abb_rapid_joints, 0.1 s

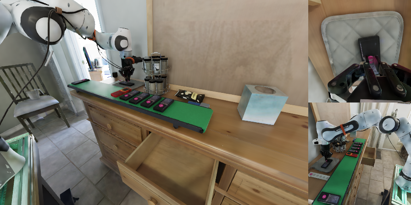R joints -1 47 24 -70 -13 115 -72, 724 221 55, -1 10 -99, -100 -7 0, 18. Camera 250 -611 335, 59 66 -47, 73 -68 -4
MoveAbsJ [-0.7,47.5,24.1,-69.9,-13.1,115.1,-71.6], vmax, fine, tool0;
g_MoveTo 18.3;

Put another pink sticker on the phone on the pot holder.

MoveAbsJ [-2.3,48.2,25.3,-67.8,-13.3,112.4,-79.7], vmax, fine, tool0;
g_MoveTo 0.0;
